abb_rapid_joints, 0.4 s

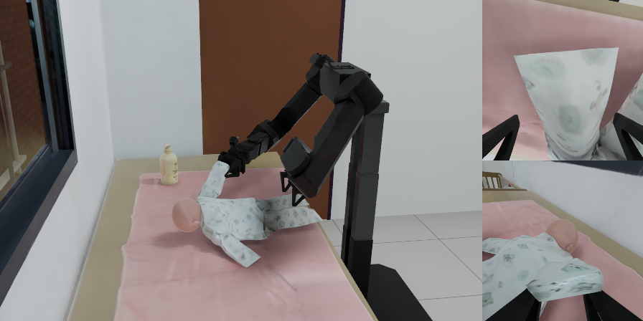R joints -36 15 66 -91 -31 -8 17, 465 109 171, 61 77 -20, 79 -59 13, 41. L joints 48 -37 -91 128 13 -76 -72, 211 129 77, 28 -9 -96, -17 98 -14, 99. Camera 583 1779 832, -11 -93 -34, -99 11 0
T_ROB_R: MoveAbsJ [-36.4,15.3,65.7,-91.3,-30.5,-8.2,16.8], vmax, fine, tool0;
T_ROB_R: g_MoveTo 41.0;
T_ROB_L: MoveAbsJ [47.9,-36.8,-91.2,127.9,13.2,-75.5,-71.6], vmax, fine, tool0;
T_ROB_L: g_MoveTo 99.4;

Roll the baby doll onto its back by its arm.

T_ROB_R: g_MoveTo 0.0;
T_ROB_L: MoveAbsJ [46.9,-35.8,-95.9,125.0,4.5,-72.1,-64.9], vmax, fine, tool0;
